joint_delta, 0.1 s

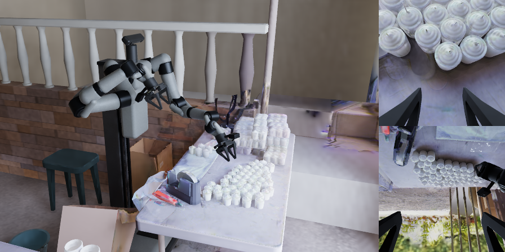R joints 48 80 112 -139 23 -66 -92, 282 -241 373, 57 1 -82, -2 100 1, 89. L joints -14 -4 -29 -84 14 57 8, 562 -49 64, 57 -29 -77, -44 -90 1, 47. Camera 939 -1641 830, -33 88 -34, 93 36 0

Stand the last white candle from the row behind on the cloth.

L486475506575475449480501
